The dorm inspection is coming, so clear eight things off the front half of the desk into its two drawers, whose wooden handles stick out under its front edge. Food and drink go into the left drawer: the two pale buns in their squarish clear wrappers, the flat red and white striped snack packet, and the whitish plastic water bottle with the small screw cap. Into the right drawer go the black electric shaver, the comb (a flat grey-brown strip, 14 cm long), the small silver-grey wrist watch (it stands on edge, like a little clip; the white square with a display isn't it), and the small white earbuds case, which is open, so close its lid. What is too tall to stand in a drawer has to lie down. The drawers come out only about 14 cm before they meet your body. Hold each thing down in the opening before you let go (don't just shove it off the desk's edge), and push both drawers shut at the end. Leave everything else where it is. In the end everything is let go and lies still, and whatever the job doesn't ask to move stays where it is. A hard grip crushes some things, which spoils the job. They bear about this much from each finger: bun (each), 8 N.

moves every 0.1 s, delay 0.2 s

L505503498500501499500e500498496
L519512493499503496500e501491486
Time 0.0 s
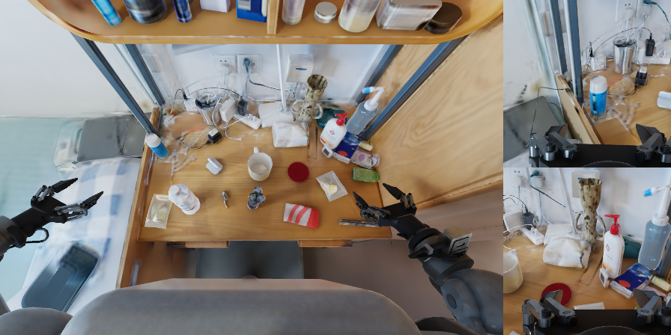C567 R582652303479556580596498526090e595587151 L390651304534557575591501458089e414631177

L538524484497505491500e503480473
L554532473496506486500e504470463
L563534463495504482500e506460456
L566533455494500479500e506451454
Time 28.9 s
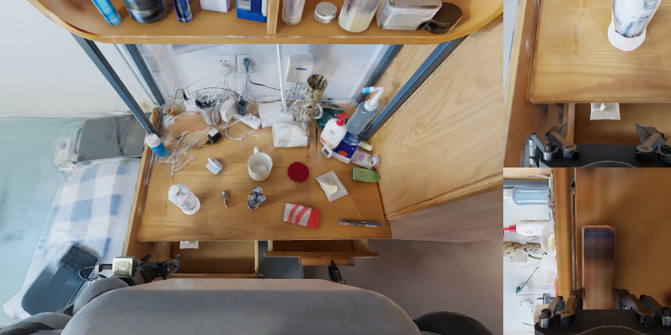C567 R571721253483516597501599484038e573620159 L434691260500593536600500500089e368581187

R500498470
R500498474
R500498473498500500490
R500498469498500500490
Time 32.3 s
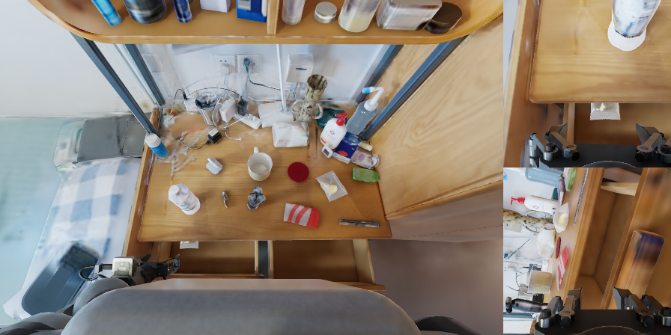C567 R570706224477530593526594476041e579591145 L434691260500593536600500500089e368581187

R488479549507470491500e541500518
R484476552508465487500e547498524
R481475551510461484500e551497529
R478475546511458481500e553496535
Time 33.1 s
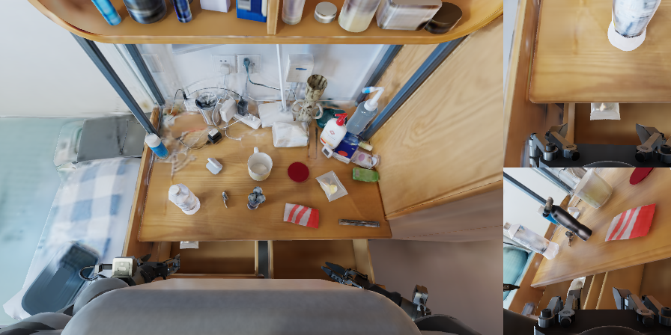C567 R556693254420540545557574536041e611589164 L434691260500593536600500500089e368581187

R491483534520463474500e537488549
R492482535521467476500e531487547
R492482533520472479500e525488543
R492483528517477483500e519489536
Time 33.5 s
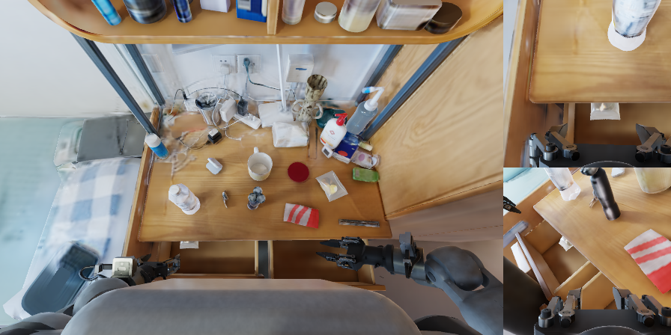C567 R552686268426566513544533584041e627583183 L434691260500593536600500500089e368581187

R493486523514483488500e513492528
R496491516509490493500e507495517
R499495507503496497500e503498507
R501498503
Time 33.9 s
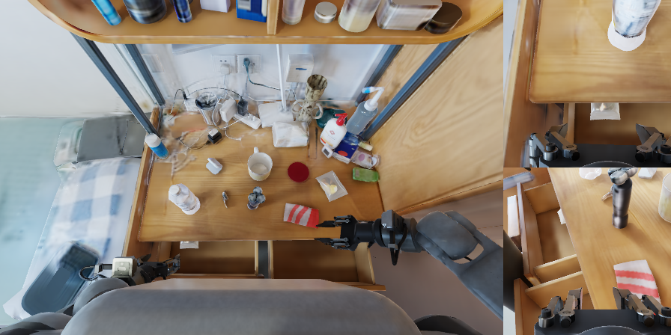C567 R550682276436576510527510596041e633580194 L434691260500593536600500500089e368581187

R501499502
R500499502
R500500502
R500500501
hold
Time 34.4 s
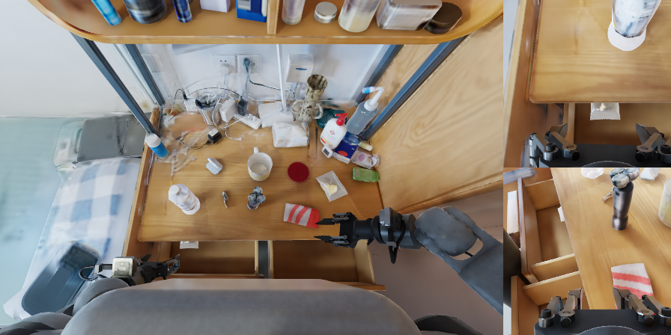C567 R550681277437577510525509596041e634580196 L434691260500593536600500500089e368581187

hold
R503503500500499499500e499502499
R511510498500497495500e500505501
R522519497500494489500e500509504
R532525498500492484500e500513508
R541527503500491481500e500516511
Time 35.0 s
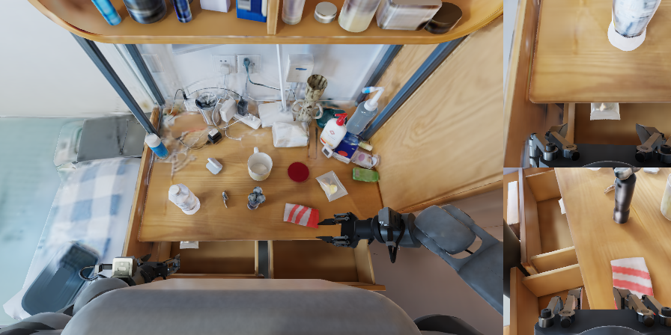C567 R553684276441580507522507597041e634581197 L434691260500593536600500500089e368581187

R549526509499491479500e501517515
R555522515500493477500e501517517
R557516521501495477500e501515516
R553509522502497479500e500513515
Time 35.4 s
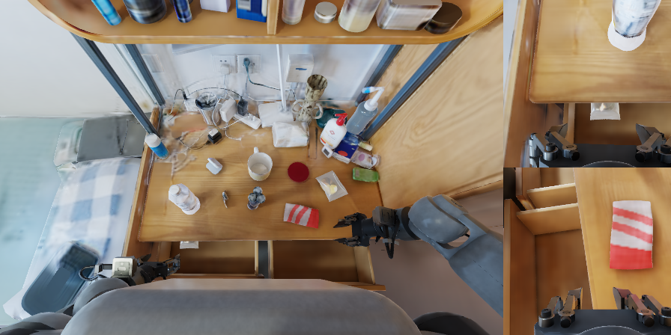C567 R572695277466594500511504599041e634587200 L434691260500593536600500500089e368581187

R547503523502498482500e500510514
R536500518501499486500e501507512
R522499513501500491500e500504508
R509499506501500497500e500501503
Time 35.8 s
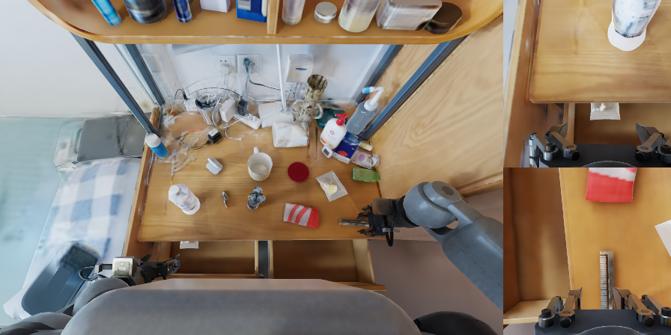C567 R593698284495600500507500600041e634591206 L434691260500593536600500500089e368581187

R502500501
hold
hold
hold
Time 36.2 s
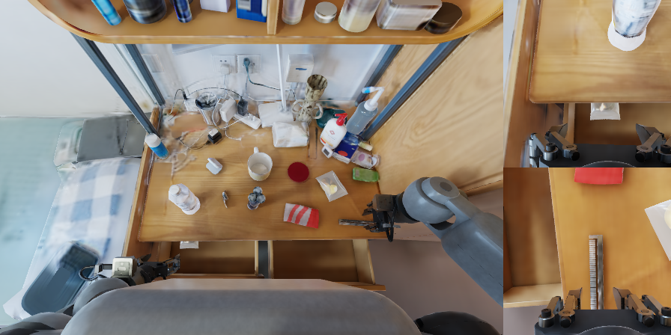C567 R597698287500600502507499600041e634592207 L434691260500593536600500500089e368581187

R501503499
R501505500
R500507499
R500507500
R500507500
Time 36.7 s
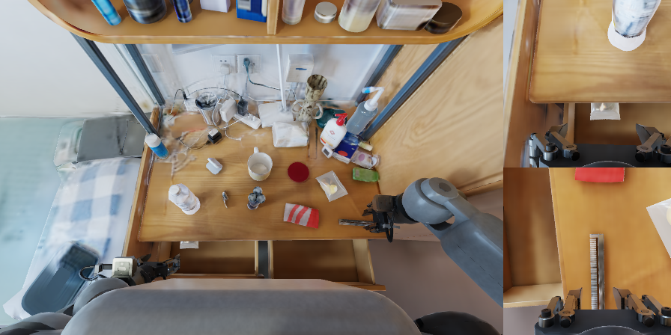C567 R597699287500600501507499600041e634592207 L434691260500593536600500500089e368581187

R499507500e501501505
R499507501e500502505
R501506500
R501506501
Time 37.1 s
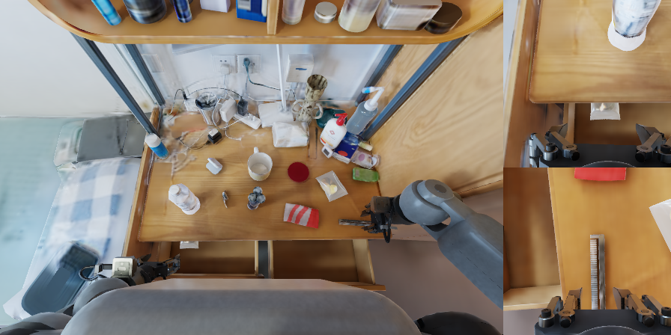C567 R597702286499600501507499600041e634593208 L434691260500593536600500500089e368581187

R500507501
R499507501
R499507501
R499507500e495513497
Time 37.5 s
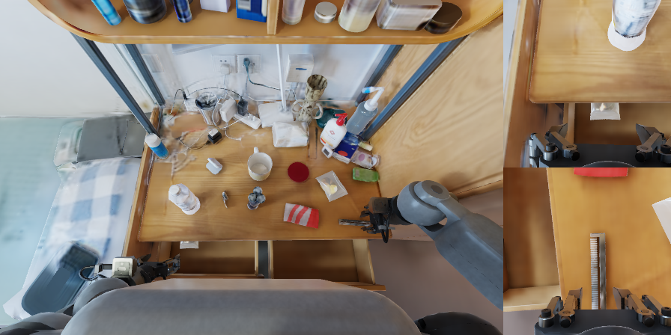C567 R597704287500600501507499600041e634594208 L434691260500593536600500500089e368581187

R500507500e494514496
R498505500
R499504500
R499504500
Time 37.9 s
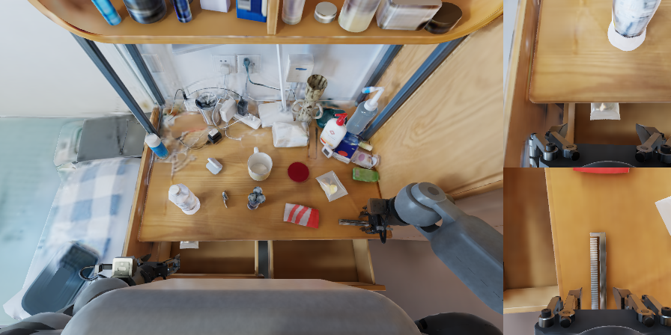C567 R597707287500600502507498600041e632597208 L434691260500593536600500500089e368581187

R499506499
R500500500
R500500500
hold
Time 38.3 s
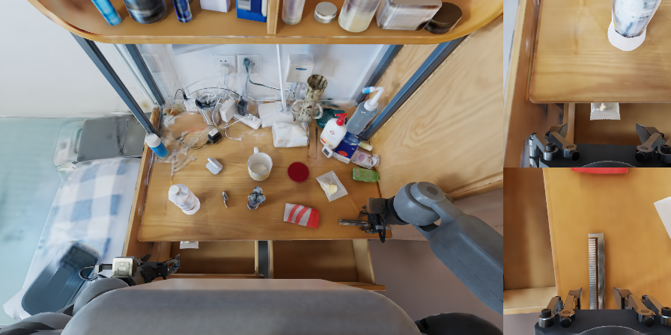C567 R597707287500600502507498600042e632598208 L434691260500593536600500500089e368581187

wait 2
R500500500
R500500500500500500460
R500500500500500500460
R500500500500500500471
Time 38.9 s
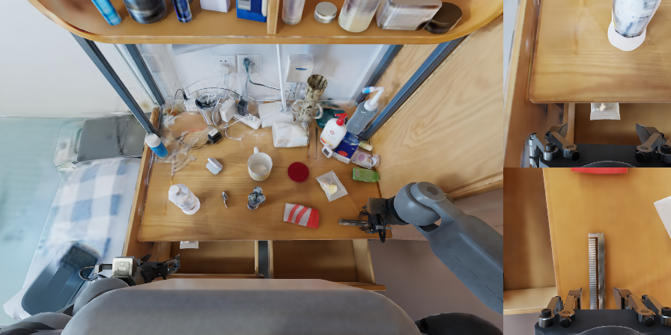C567 R597707287500600501507499600035e632598208 L434691260500593536600500500089e368581187

R500500500500500500482
R499499500500500500482
R499499500500500500482
R497484497
R496469493
R491472482
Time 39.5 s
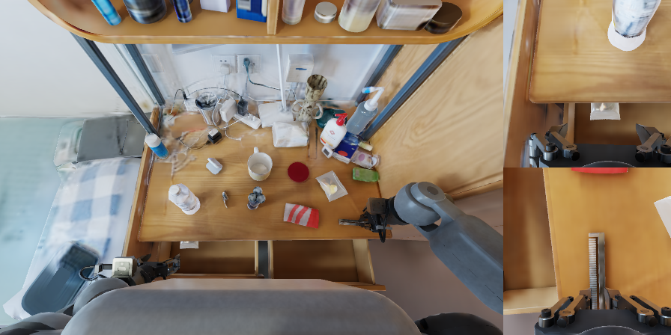C567 R597706287500600501507499600019e632597207 L434691260500593536600500500089e368581187

R487483474
R484491471
R488494478
R491495482
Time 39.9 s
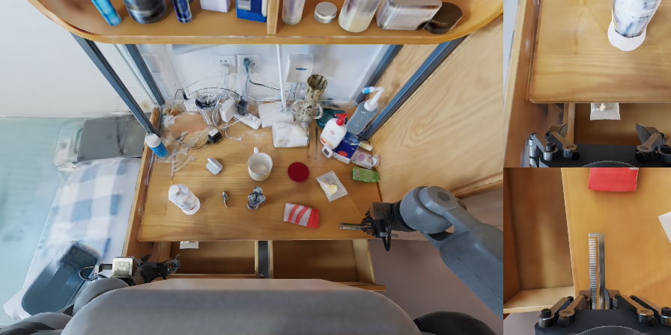C567 R593697281500600502507498600019e633592202 L434691260500593536600500500089e368581187

R492496485
R493496486
R494497488
R495497491
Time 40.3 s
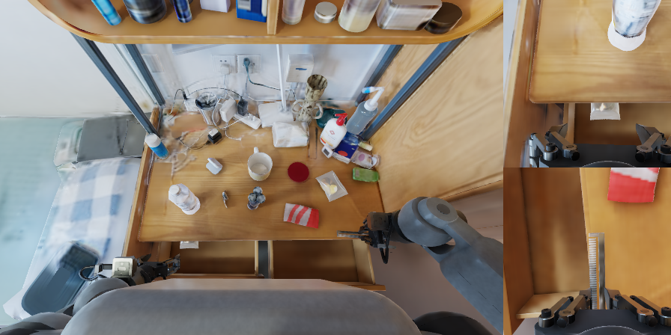C567 R589695275500600502507498600019e632591197 L434691260500593536600500500089e368581187

R496498492
R497498493
R497498493
R497498493
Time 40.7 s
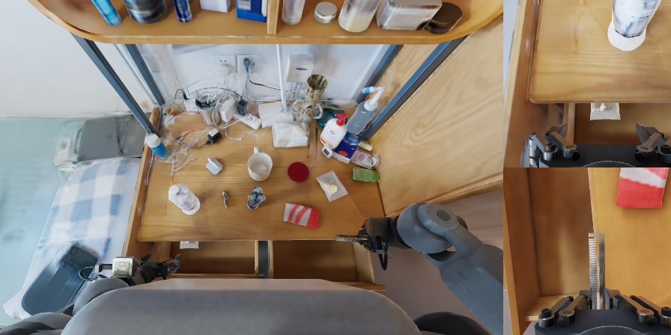C567 R587694272500600502507498600019e631591194 L434691260500593536600500500089e368581187

R497498494
R498499496
R500499498
hold
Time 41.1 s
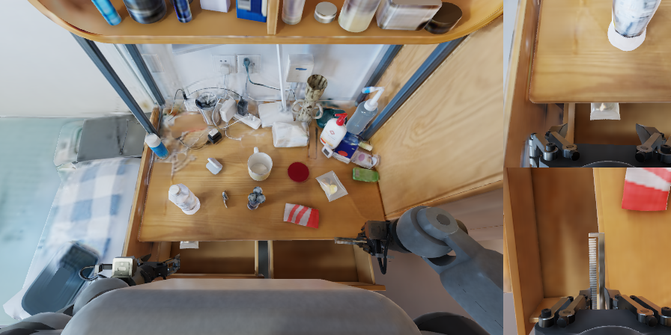C567 R586694270500600502507498600019e630590193 L434691260500593536600500500089e368581187

hold
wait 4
R494507488506502499490
R488514477511505498490
R484514469507505501490
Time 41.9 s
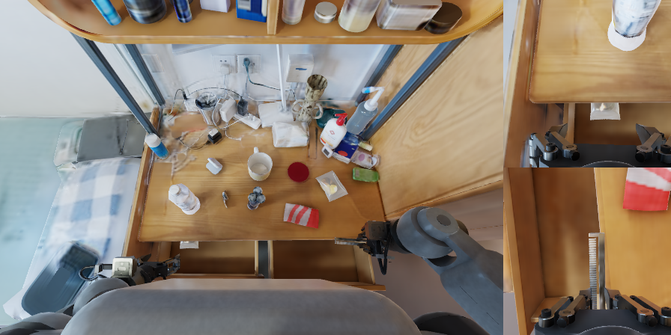C567 R587694270501600504507496600019e629590190 L434691260500593536600500500089e368581187

R484516468508506501490e456503439
R487519471512507499490e442501431
R482519468508507501490
R488526477502504502490
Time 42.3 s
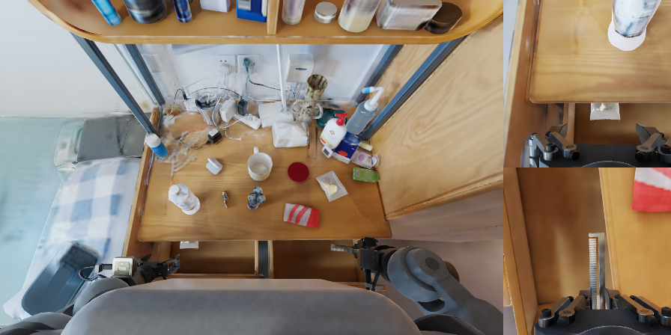C567 R584699263505598521512479597019e617590172 L434691260500593536600500500089e368581187

R494534489e475521488
R499538495e475529492
R497524498
R498524503
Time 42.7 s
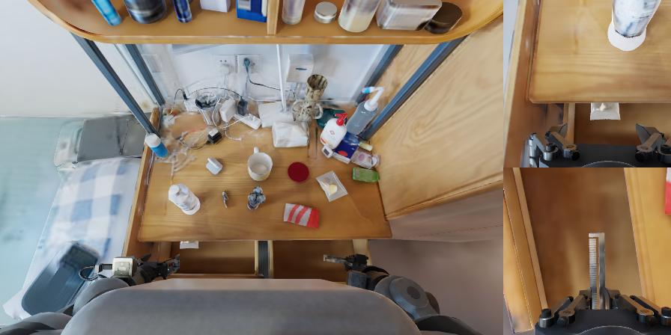C567 R580709255505597525516475596019e604593159 L434691260500593536600500500089e368581187

R499530507
R500538508e483531505
R500526506e481524501
R498526507
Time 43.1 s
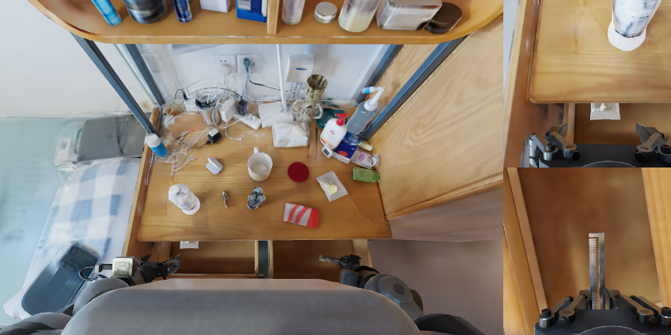C567 R580722256505597525516475596019e599602160 L434691260500593536600500500089e368581187

R499531509
R500537512
R500525509e487522507
R499525509e484522507
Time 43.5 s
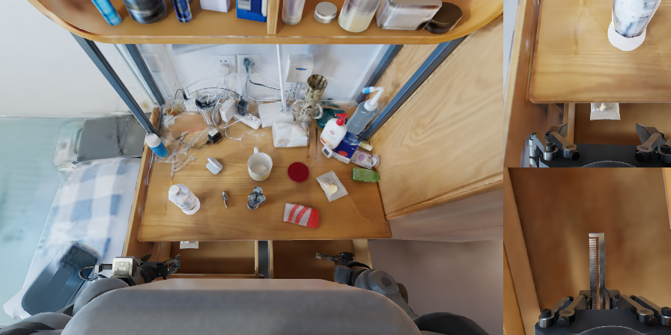C567 R580734259504597524517475595019e594612163 L434691260500593536600500500089e368581187

R499531510
R499528510
R499516507
R499509504e487509500
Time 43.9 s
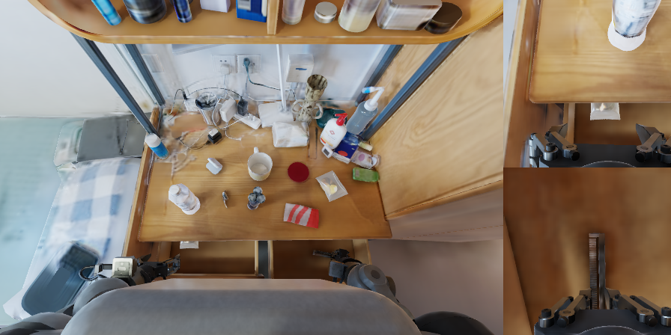C567 R580743261504597524517475595019e590619165 L434691260500593536600500500089e368581187

R499505502501500500516e488506498
R499502501500501500516
R500500501500500500514
R500500501500500500505
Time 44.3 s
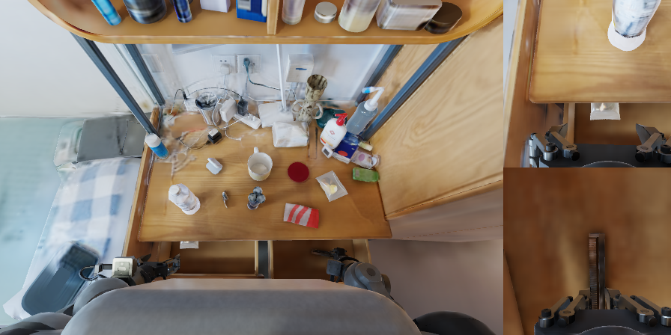C567 R580747262504597525517475595025e587622166 L434691260500593536600500500089e368581187

hold
hold
hold
R499491499
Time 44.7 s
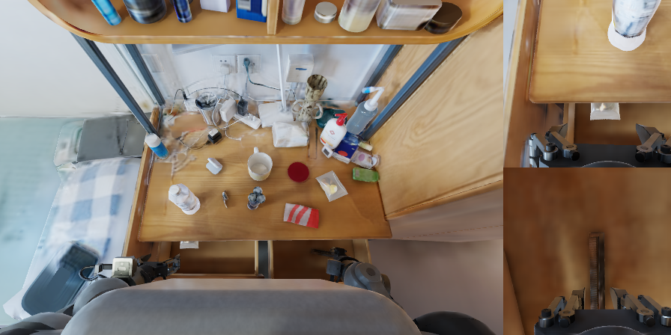C567 R580747262505597525517475595034e587621166 L434691260500593536600500500089e368581187

R499481496
R500465490
R500453486
R500447485
R500446485
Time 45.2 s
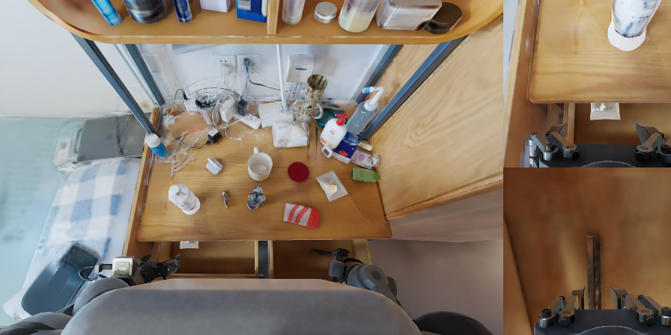C567 R580737261504597525517475595034e588616163 L434691260500593536600500500089e368581187

R500445490500500500536
R500444495500500500536
R498448503500500500526
R495452508500500501508
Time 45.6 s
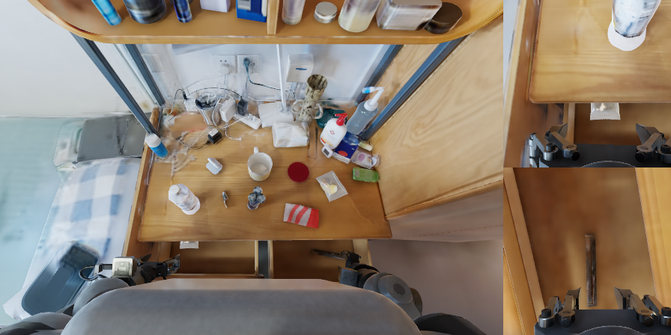C567 R579715257504597525517475595053e591603155 L434691260500593536600500500089e368581187

R489463513503502507500
R486473514506505513500
R486480513506507514500
R485482514506507514500
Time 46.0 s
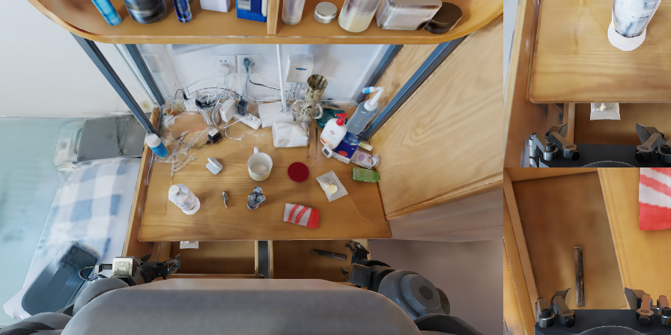C567 R575698260497596527521474594070e591598153 L434691260500593536600500500089e368581187

R482482516506507515500
R483483516506507515500
R483483517506507515500
R483484517506508515500
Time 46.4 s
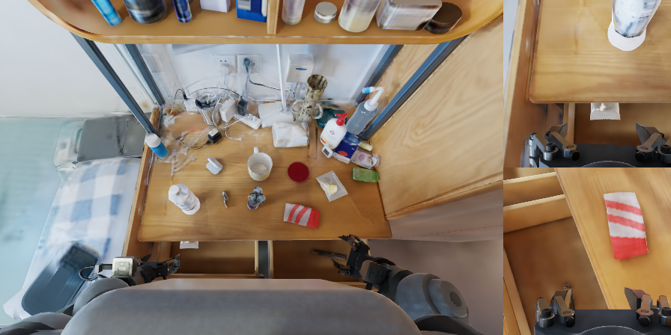C567 R566691266478591536536473589070e585597149 L434691260500593536600500500089e368581187

R482484517506507515500e495501498
R482484516505507515500e499499499
R491492507502503508500
R499499502
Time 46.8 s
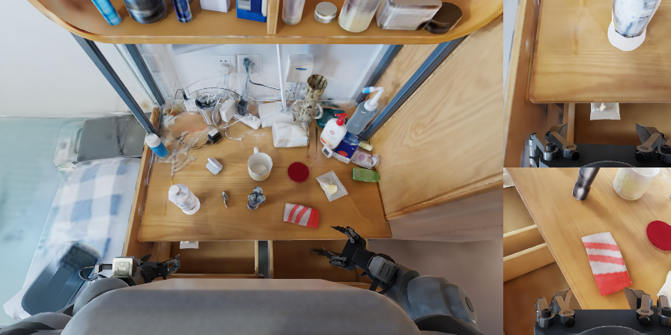C567 R558684274463580547550475583070e580599148 L434691260500593536600500500089e368581187

hold
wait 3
R495502502501500503500e497503500
R479508507503500511500e493515504
R458513515505501522500e487530511
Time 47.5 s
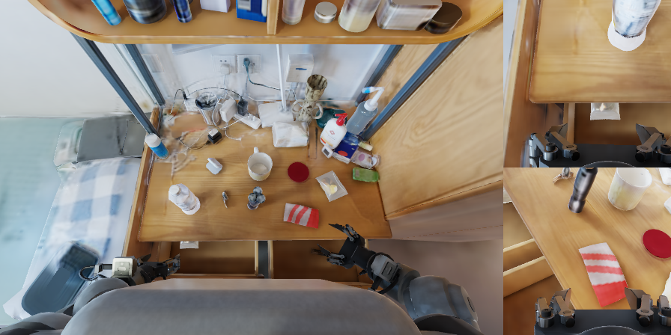C567 R556682275460578548553477582070e580600149 L434691260500593536600500500089e368581187

R442513524507501530500e483542518
R434508531510501534500e481549524
R433501535511502534500e480549528
R439496533510502530500e481544529
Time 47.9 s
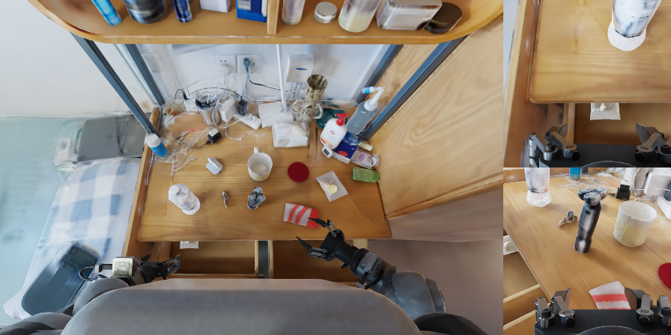C567 R534685284434550556559489580070e575613155 L434691260500593536600500500089e368581187

R452492528509501524500e484535526
R470494519506501515500e489522518
R487499508502500506500e495510508
R496500502
